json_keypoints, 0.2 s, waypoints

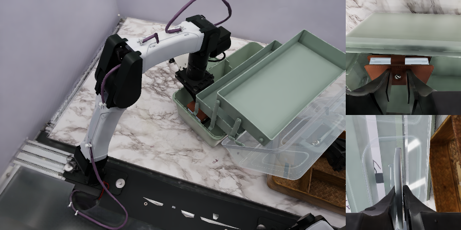R 263 -316 153, 87 46 -17, -12 -15 -98, 7. L 330 58 100, 0 7 -100, 85 -52 -4, 20. Camera -119 0 714, 49 16 -85, 30 -95 -1
{"right": {"points": [158.8, -371.5, 174.2, 264.8, -313.9, 166.8, 261.5, -317.9, 139.9]}, "left": {"points": [330.4, 49.1, 219.8, 347.1, 47.5, 99.3, 313.4, 68.3, 100.9]}}

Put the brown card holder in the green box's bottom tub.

{"right": {"points": [158.7, -371.3, 174.2, 264.2, -314.2, 163.1, 261.8, -317.1, 143.5]}, "left": {"points": [330.7, 49.5, 226.0, 344.1, 47.2, 105.9, 320.0, 62.9, 106.3]}}
